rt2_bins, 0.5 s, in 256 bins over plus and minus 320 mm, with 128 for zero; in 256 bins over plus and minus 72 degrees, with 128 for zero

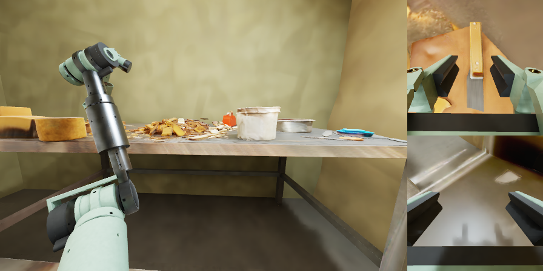R 745 -419 -651, 77 1 -64, -1 -100 -3, 75. L 191 1023 95, -15 59 -80, 97 25 0, 43. Base. Head 46 10. Camera 72 29 97, 69 70 -15, 71 -70 0

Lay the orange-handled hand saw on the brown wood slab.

0 128 128 128 128 128 128 0 129 124 137 128 128 128 105 128 128 128 128 128
